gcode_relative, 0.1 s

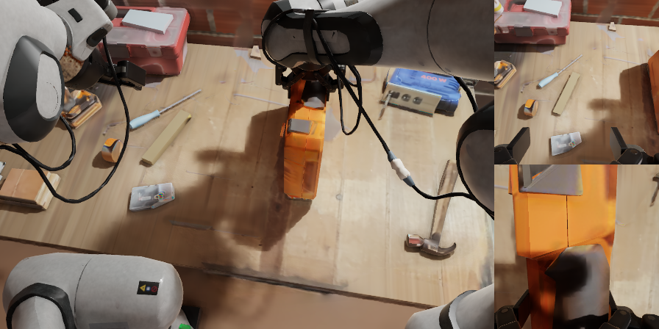R 502 -1 221, 0 -1 -100, -2 -100 1, 79. L 350 343 393, 48 0 -87, 3 -100 1, 90. Camera -107 -6 915, 51 14 -85, 15 -99 -8

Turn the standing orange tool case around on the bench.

T1 G91 G1 X3.9 Y0.8 Z0.2 A0.0 B0.0 C-4.1 S39.8
